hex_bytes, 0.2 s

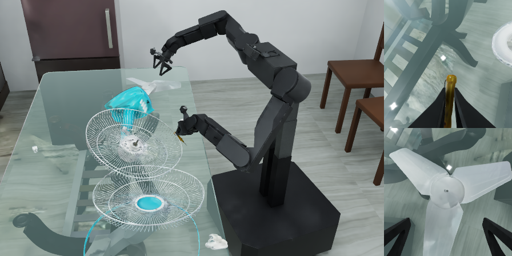R -198 1083 2180, -51 83 -23, -43 0 90, 99. L -68 1179 1679, -60 71 38, 75 32 59, 11. Camera 1201, 0 56 83, 100 0 0

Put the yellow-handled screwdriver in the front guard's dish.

81A7208108478247CB00F85F7A96FC7FE7F07FEFFF
